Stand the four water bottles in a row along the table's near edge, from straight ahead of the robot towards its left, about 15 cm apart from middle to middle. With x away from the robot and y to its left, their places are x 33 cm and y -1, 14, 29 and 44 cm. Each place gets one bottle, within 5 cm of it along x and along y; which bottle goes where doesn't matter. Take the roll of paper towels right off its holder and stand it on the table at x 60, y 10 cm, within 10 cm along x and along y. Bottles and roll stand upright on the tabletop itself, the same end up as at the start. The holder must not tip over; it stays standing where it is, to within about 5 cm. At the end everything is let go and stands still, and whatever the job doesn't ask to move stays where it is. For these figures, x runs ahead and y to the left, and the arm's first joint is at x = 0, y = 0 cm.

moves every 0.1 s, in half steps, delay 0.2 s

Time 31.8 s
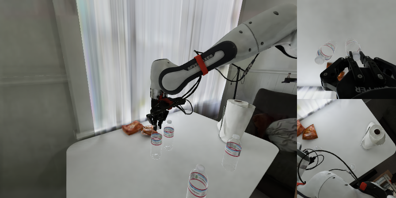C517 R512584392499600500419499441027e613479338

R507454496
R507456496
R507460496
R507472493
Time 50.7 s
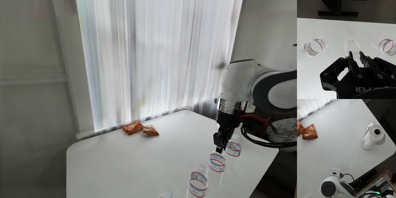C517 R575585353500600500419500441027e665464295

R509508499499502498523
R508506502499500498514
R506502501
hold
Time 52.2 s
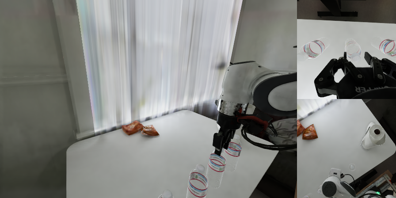C517 R576587352500600500419500442058e664464294

R500468500
R508426509500510500500
R518388517500520500500
R547356546500536500500
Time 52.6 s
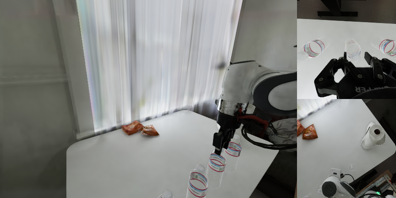C517 R576586352500600500419500442058e665465293

R573340569500548500500
R604346599500558500493
R627356619502562499493
R640392630501568497494
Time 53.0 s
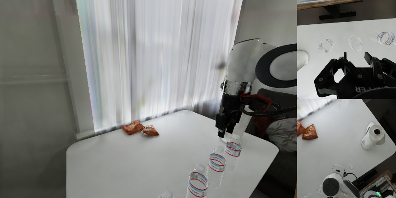C517 R581567359499600499411499454057e671467286

R642422634499572496500
R640456635498576494500
R636480635497578492500
R635494638496580493500
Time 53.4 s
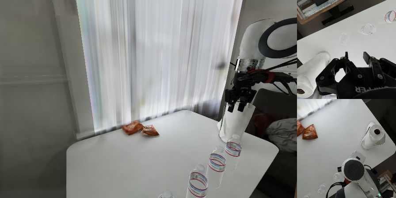C517 R602551379497600501401497485051e672470280

R633500642494580494500
R631500650496580493500
R631500658497580495500
R629502662498576494500
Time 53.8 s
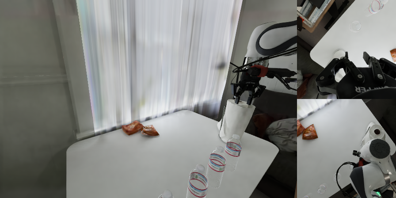C517 R623549397497600501403497524051e665467284

R630504663498574494500
R615504647497568492500
R600504633497564492500
R570504602498558494500
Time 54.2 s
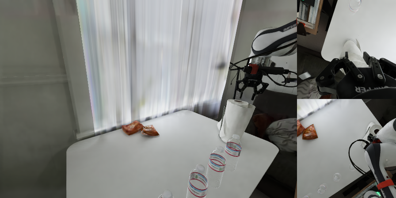C517 R643549417497600501418497557051e659463298

R547502577498552494500
R522502550498536497500
R508498533499524498500
R503498522499514498500
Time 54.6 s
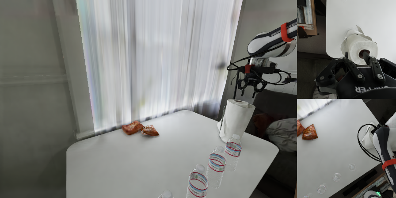C517 R654549429499600500434499575051e657463310

R501498516500510500500
R502498513500508500500
R502498513500508500500
R501500512499508498500
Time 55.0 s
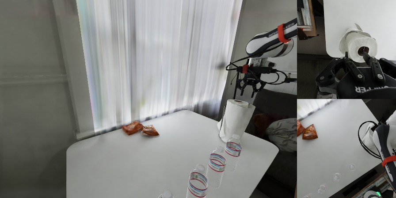C517 R655549432499600500439499579051e656463312

R501502509
R501502504
hold
hold
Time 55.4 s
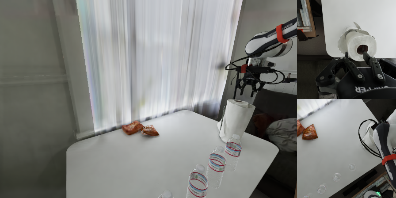C517 R655549433500600500442499581051e656463313

R499498496
R498498494
R498498494
R498498494
R499498496
R499498496
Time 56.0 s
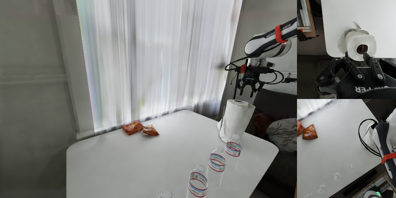C517 R655550434500600500442500582051e656463314

R501498497
hold
R501510494500502500500
R501522490500506500500
R501542490500506500500
R499562491
R499566496
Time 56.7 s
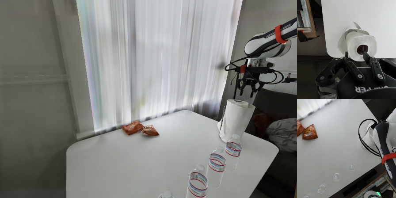C517 R655550433500600499443501582051e656463314

R501564504
R500556507
R499550510506500501500
R499546510507500500500
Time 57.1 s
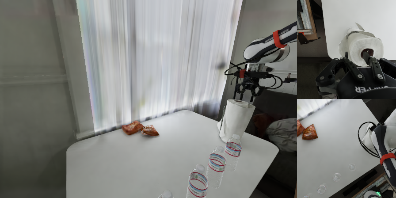C517 R655557431500600497444502583051e656463315

R499544510507500500500
R498542508506500501500
R498540508
R498534508
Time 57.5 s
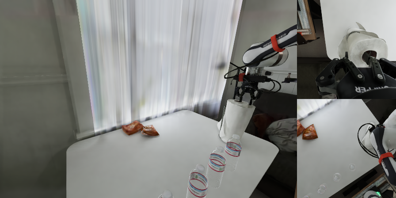C517 R655562431500600497445502583051e655463316

R498526511506500501500
R496520512506500501491
R496516512506500501491
R495516511506500501460
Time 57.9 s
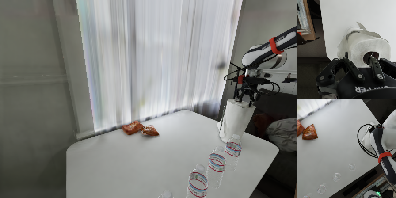C517 R655565432500600497445503583050e655463317

R495516511506500501460
R498516511506500501460
R498516508506500501469
R499518506504500502472
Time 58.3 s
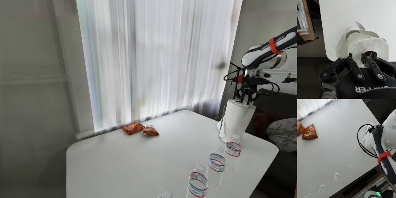C517 R655564432500600498444502583029e655463317

R498516501503500501472
R497514499501500502472
R497514499
R497514499
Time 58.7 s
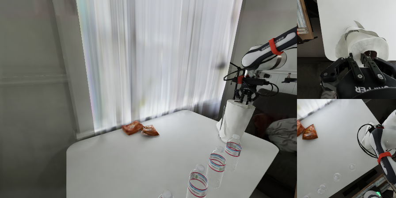C517 R655565433500600500445500583027e655463317

R497514499
R497514499
R496514498
R496514498
R496514498
R498514497
R498514497
R498514497
R498514497
R498514497
R498514497
R498514497
R498514497
R498514497
R498514497
R498502497
R498490497
R498462497
R498432497
R498388497
R497348495
R497322492
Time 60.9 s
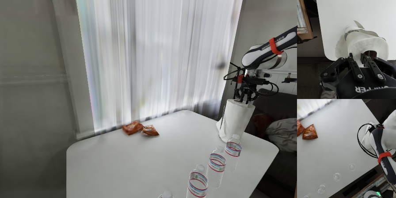C517 R655563434500600500445500583027e655463317

R496312491
R498312489
R498316489
R497320492
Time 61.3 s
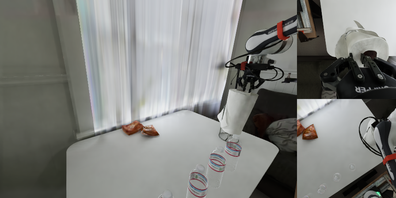C517 R655542434499600501445499583027e656463313

R496324493
R496324493
R495324496
R496338501
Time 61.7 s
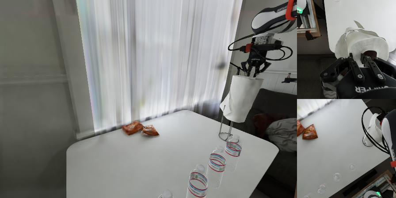C517 R655522434499600501445498583027e656463312

R493352504
R494388506
R496414505
R498444504
